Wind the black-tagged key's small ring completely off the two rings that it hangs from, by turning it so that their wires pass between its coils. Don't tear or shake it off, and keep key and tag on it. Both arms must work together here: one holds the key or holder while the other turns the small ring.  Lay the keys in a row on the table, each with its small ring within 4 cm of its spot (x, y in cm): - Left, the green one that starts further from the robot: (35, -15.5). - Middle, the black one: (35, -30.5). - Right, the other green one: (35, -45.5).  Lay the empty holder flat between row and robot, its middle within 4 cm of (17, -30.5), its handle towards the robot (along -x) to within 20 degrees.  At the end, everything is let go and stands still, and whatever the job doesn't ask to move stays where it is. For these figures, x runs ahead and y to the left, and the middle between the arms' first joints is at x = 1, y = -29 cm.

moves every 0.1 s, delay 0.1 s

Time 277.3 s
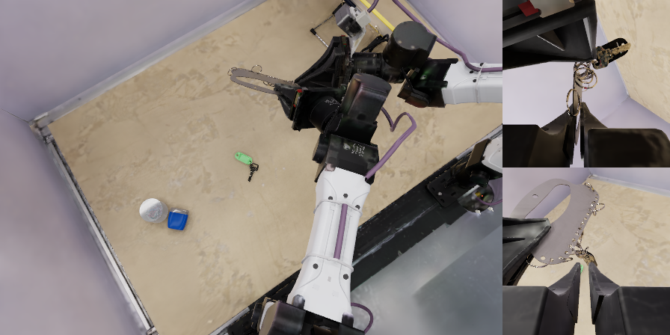C576 R525647335401509507510538592009 L517641329464553577485578440005

hold
hold
hold
R499500500497503500500
R499500499493504500500
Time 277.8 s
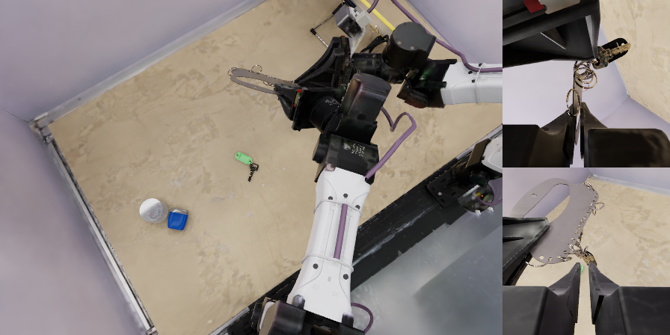C576 R525647335401509507510539592009 L517641329464553577485578440005

R498499497489506501500
R497499497487507501500
R495498496488506501500
R493496494490505502500
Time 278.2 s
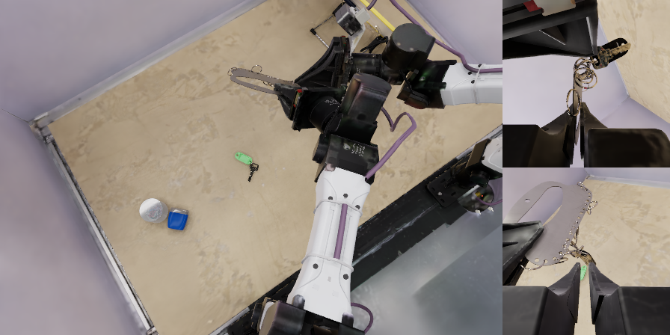C576 R525648336401509511515547587009 L517641329464553577485578440005

R491496495493503501500
R489497497496502501500
R490497498
R492494498
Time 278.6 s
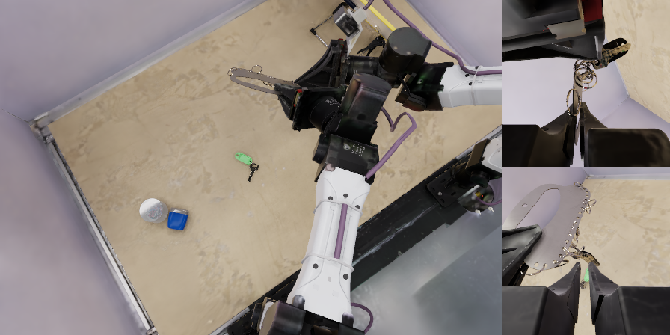C576 R524649335401510514517553583009 L517641329464553577485578440005

R493488497
R493485497502500503500
R493486497502500503500
R493486497502500503500
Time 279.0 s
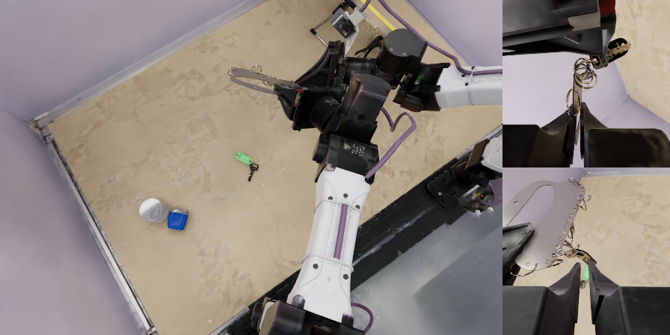C576 R523651336402512514519554582009 L517641329464553577485578440005

R494487497502500503500
R496490499
R498494501
R500496501
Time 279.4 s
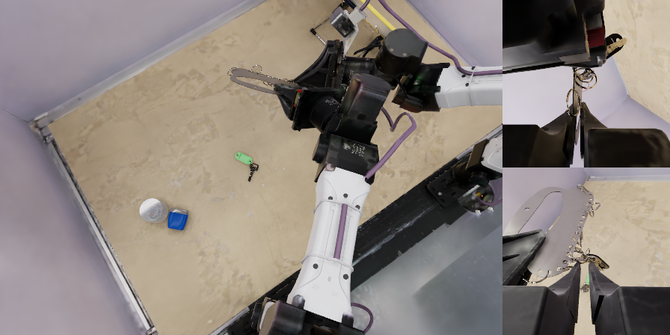C576 R522648335401510514517554583009 L517641329464553577485578440005

R500497500
hold
hold
hold
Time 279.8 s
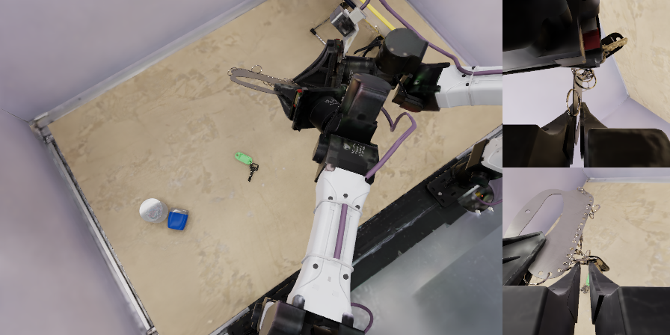C576 R522648335402510515517553583010 L517640329464553577485578440005

hold
R500498501
R501497502
R501496503
R501495505
R501495504
R501496504
R501498502
R501498502
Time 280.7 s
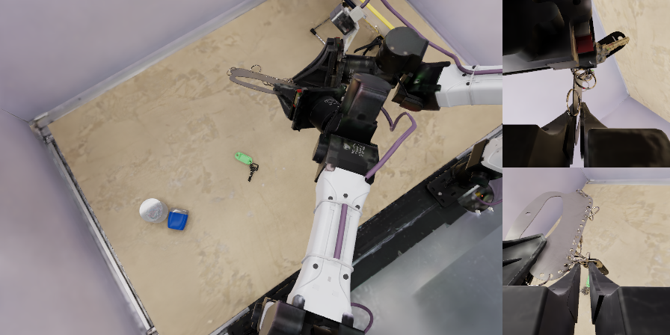C576 R521647335402509515518553583010 L516640329464552577485578440005

R501498501
R501498501
R501498502
R501499501
hold
R501502499
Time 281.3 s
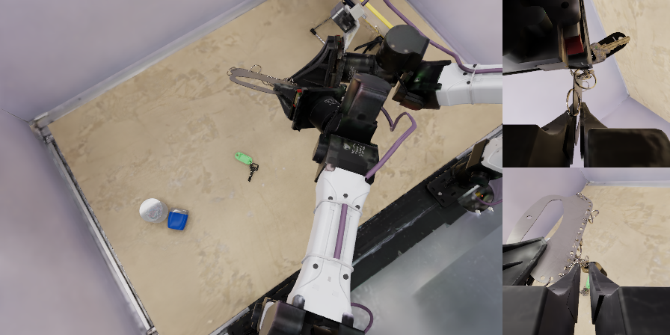C576 R521646336402509515518553583010 L516640329464552577485578440005

R501502499
R501502499
R501501499
R501502499
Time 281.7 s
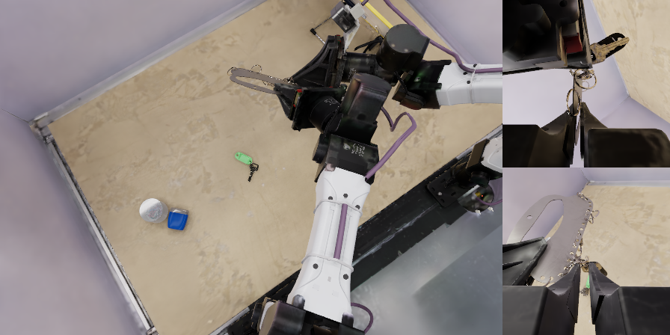C576 R521646336402509515517553583010 L516640329464552577485578440005

L499500501500504506496
R501502499 L498499501501507511496
L497499501502510516496
L497497502503511519496
L497493504504512520496
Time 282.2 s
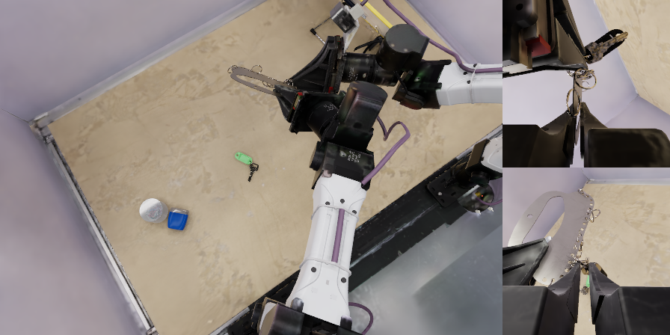C576 R521646336402509515517553583010 L516642329465551579477577440005

L496491506505512520496
L496491506504508515496
L496491505504505510496
L497492505503502505496
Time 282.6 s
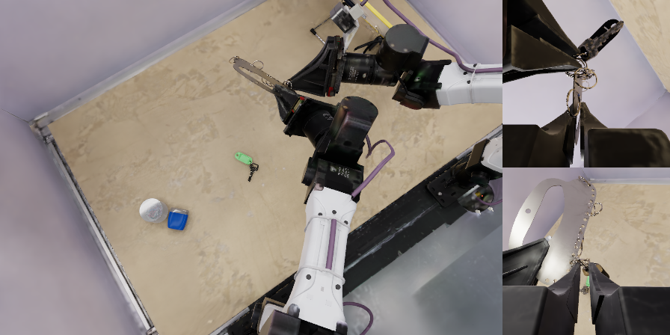C576 R522646336402510514517553583010 L516642329467543584455571446005

L497494503503501502496
L497495502
L496496501
L496497500
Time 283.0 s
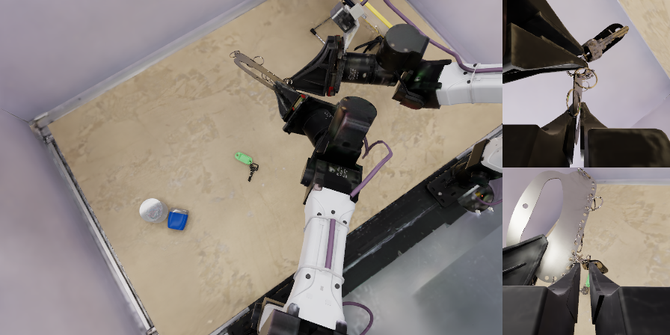C576 R522646336402509515517553583010 L516640330467540585452571448005

L497498500
hold
hold
hold
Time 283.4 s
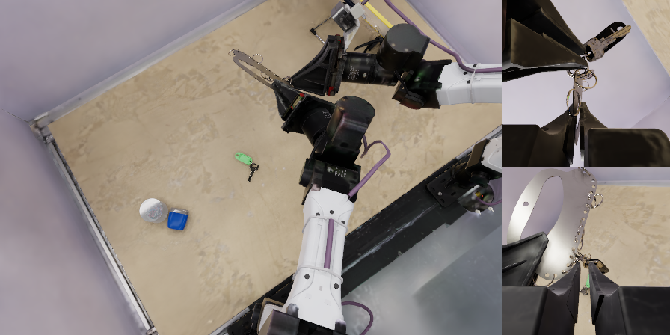C576 R521646336401509515517553583010 L516640330467539586452572449005

hold
hold
hold
hold
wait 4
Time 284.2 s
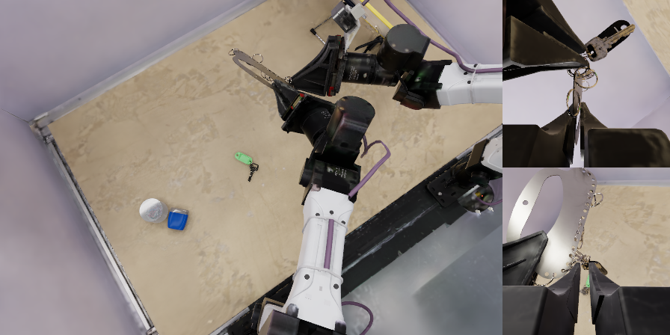C576 R522646336401509515517553583010 L516640330467539586452572449005

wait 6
R501501501
hold
hold
hold
hold
R500501500500500500489
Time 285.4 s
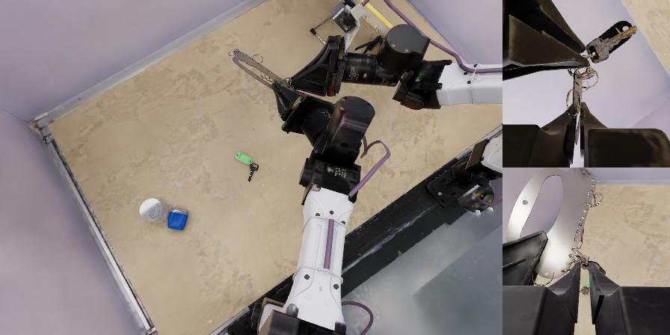C576 R522646336401509515517553583010 L516640330467539586452572449005

R500501500500500500489
R500500500500500500495
hold
hold
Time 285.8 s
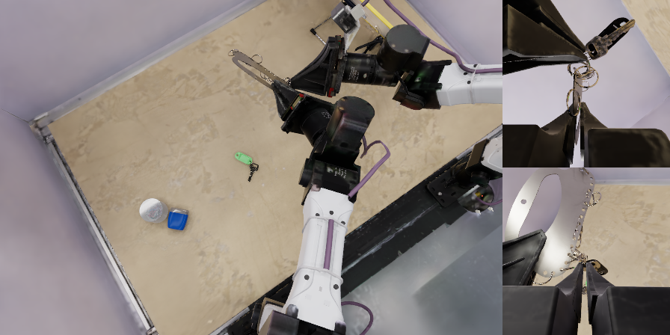C576 R522646336402509515517553583004 L515640330467540586452571449005

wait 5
R500499500502500499496 L498502500503500495496
R499499499504500497496 L495503500505500490496
R499499499506499496496 L492505500508501485496
R499497500508499495496 L490504500510501482496
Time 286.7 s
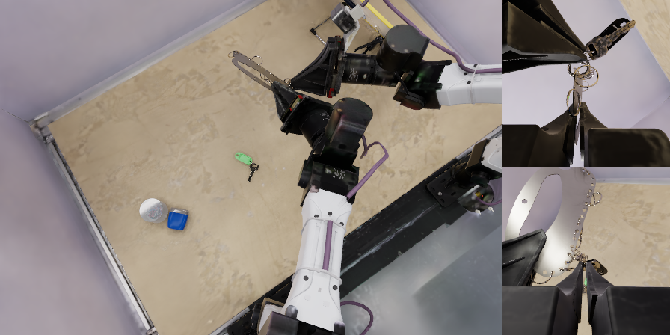C576 R522647336402510514518552584004 L515641330469540586454574450005

R498494501509499496497 L488502501512501481496
R498491501510500496497 L486500502513500480496
R497489501510500496497 L485498502513499480496
R498489501510500496497 L484498503513499480496
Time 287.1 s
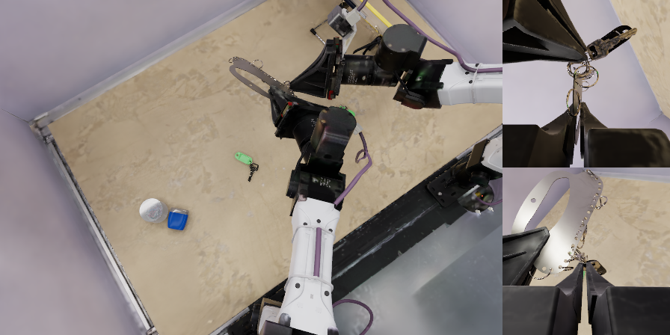C576 R522649336402515513519545587003 L514644329480538590466583457005

R498487501511500496497 L484497501513498480496
R498485500511499497497 L484496500513498480496
R498483499512499497497 L483496499512497480496
R498481499512499497497 L483495499512497480496
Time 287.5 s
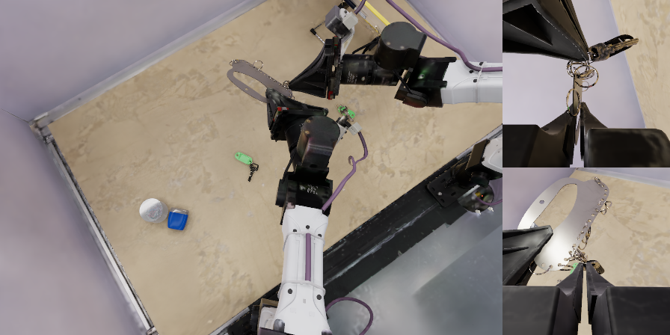C576 R522649336402517514519537591003 L513645329488534593479591464005

R498481500513499497497 L483496499512498480496
R498481500513499497497 L483498499512498480496
R499483501509500498497 L484498499509497485496
R499484502506501499497 L485497500506496490496
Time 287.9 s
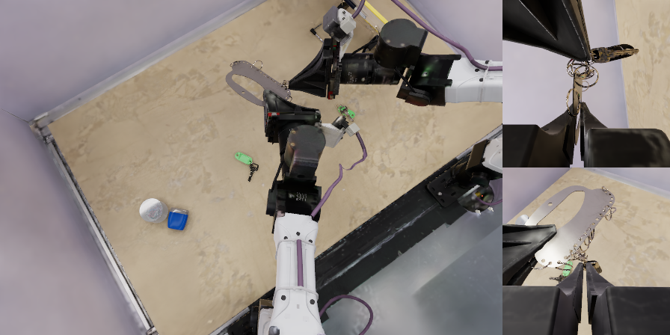C576 R522647335403520513518525595003 L512646328497527596497596473005

R500485502504501500497 L486496500504495494496
R499485502503501501497 L485496500504494497496
R499486502 L485496500503494498496
R499486502 L485496500503494498496
